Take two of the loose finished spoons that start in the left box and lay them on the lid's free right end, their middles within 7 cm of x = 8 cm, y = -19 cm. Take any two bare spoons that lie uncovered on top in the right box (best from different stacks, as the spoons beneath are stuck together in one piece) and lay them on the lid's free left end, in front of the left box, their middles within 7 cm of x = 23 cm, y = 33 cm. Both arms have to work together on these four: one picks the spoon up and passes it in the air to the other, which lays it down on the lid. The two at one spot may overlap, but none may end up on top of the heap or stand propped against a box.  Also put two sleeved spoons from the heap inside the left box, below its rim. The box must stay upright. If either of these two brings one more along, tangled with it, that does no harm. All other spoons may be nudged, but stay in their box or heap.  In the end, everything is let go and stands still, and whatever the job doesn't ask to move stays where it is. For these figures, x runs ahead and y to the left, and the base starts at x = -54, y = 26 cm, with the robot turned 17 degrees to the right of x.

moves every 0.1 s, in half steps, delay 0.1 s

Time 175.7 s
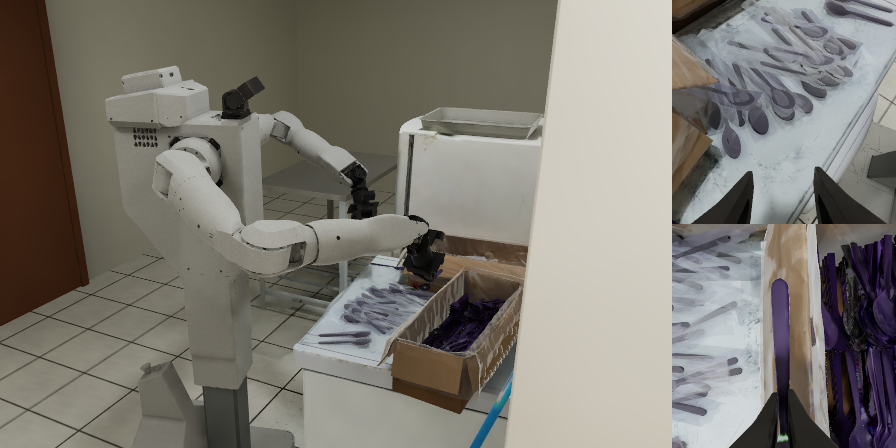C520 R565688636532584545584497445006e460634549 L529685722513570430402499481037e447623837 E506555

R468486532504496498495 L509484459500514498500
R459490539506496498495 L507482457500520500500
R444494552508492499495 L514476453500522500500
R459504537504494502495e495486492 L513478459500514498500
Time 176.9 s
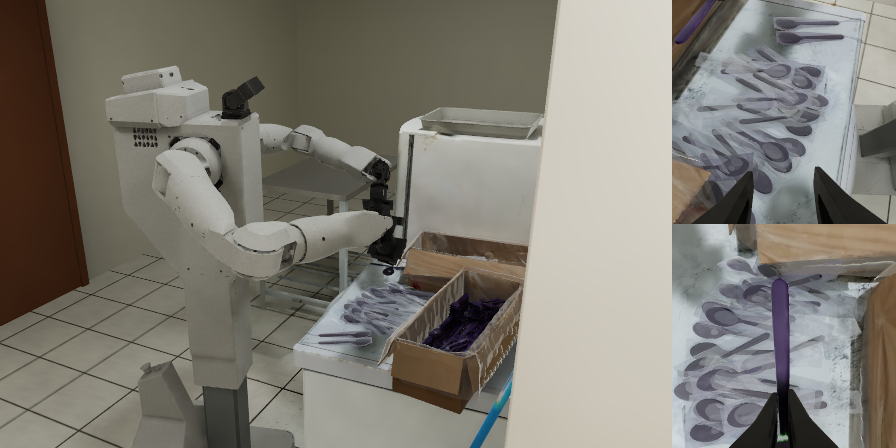C520 R541685660529577558590499456006e456634546 L535676701488572432401499517037e471634823 E506555

R468494528504496500495 L503484462500514500500e534518469
R476488530504498498495 L502492468500514502500
R469492534504496500494 L506496469500514502500
R470498528504494500495 L506488469500512500500
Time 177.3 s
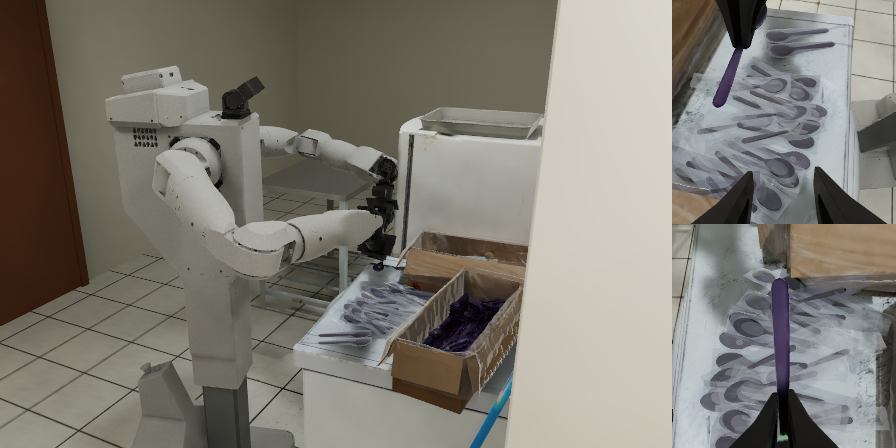C520 R536683666528575560591500458006e456634546 L535674696481572433404499527037e478637817 E506555

R478500522 L504486474500510498500
R481498517 L503490482500508500500
R485498515502498502495e504490502 L503494486
R485498515e504488502 L503494486500504500500
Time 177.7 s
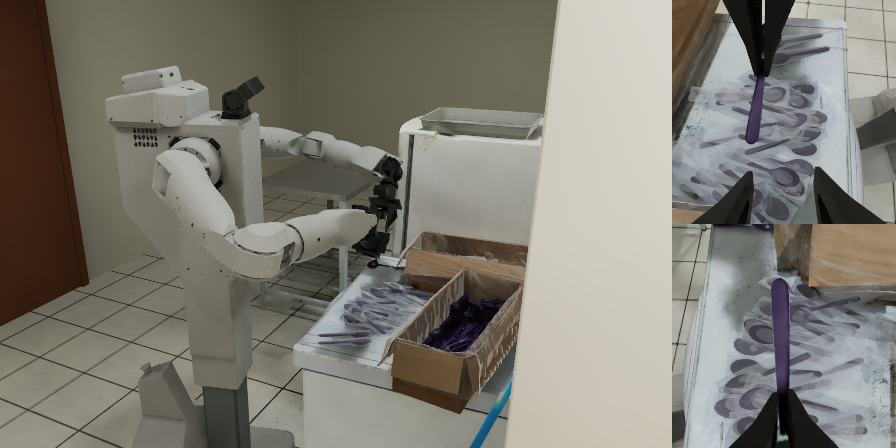C520 R532683669526574562592501460006e456635546 L536672692478572435405500532037e482637814 E506555

R489498513 L501494486500506500500
R491492513502498498495 L501494486500506500500
R489494515 L501494486500506500500
R491496511 L499496488
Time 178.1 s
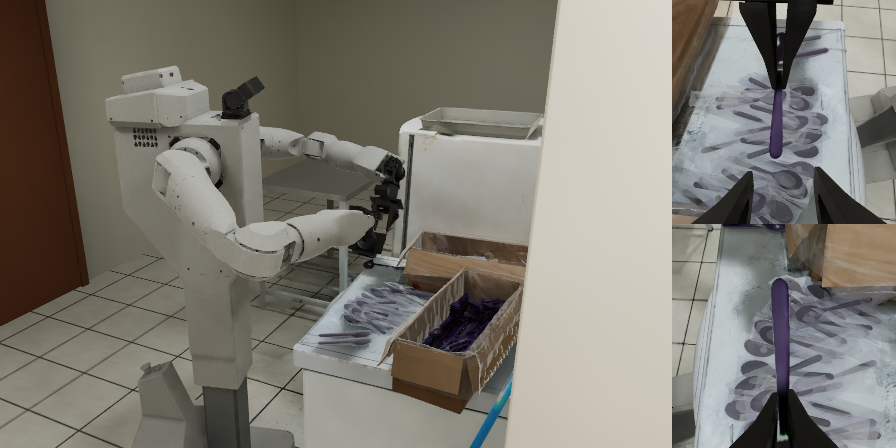C520 R530684671525574563592501461006e456634547 L536671690476573436406500535037e484637812 E506555

R494498506 L499498492
R498496502 L500498496
hold
L498500496
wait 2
